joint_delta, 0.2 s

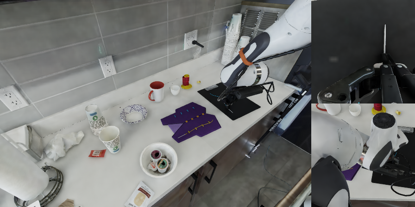R joints -3 28 -13 -126 14 154 -15, 524 -169 15, 0 0 -100, 23 97 0, 2. Camera 159 500 631, 67 -35 -65, -51 -86 -6

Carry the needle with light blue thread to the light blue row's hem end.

R504497495497496496503499
